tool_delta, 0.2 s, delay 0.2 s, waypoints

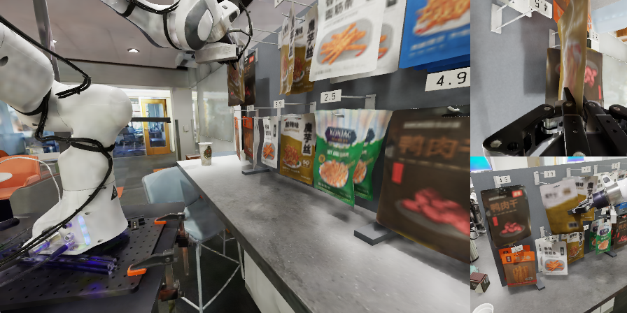R -2 -211 803, 31 39 87, -94 1 33, 7. Camera 291, -1 19 98, 100 3 0

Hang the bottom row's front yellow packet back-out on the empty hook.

R484474535480482494499
